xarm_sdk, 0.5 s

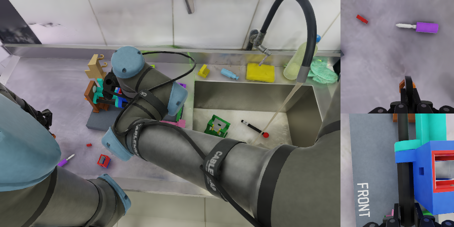R 458 182 347, 19 11 -98, 98 -12 17, 21. L 340 509 322, -1 -4 -100, -80 60 -1, 8. Camera 73 10 1020, 47 8 -88, 9 -100 -4
right.set_servo_cartesian([457.5, 182.5, 347.2, 169.9, -7.7, 84.3])
right.set_gripper_position(199)
left.set_servo_cartesian([339.8, 509.3, 322.1, -179.4, -2.1, -127.2])
left.set_gripper_position(82)

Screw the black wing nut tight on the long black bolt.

right.set_servo_cartesian([457.5, 182.3, 347.2, 169.9, -7.6, 84.3])
right.set_gripper_position(0)
left.set_servo_cartesian([363.7, 498.1, 315.2, -182.1, -22.3, -103.8])
left.set_gripper_position(2)
